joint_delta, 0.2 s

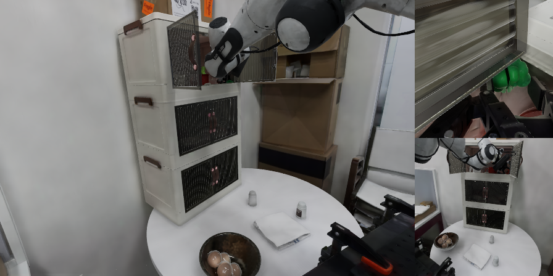R joints 23 60 -47 -59 8 149 -25, 916 -105 580, 60 -49 -63, -23 65 -72, 45. Camera 22 472 612, 86 -43 -29, -46 -88 -5

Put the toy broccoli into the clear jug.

R582498418396468612545460
